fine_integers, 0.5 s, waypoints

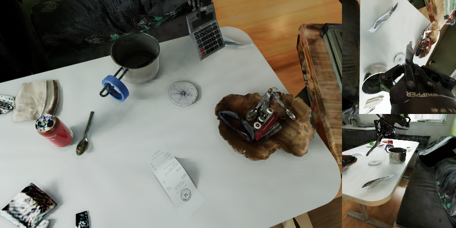R 601 -53 221, -23 45 -86, -55 67 49, 11. Camera 640 525 680, 4 -46 -89, -100 -8 -1
60088,-5328,22139,9650,-28044,-7957,1065

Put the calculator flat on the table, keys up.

55258,-3432,10347,8325,-25268,-12754,48
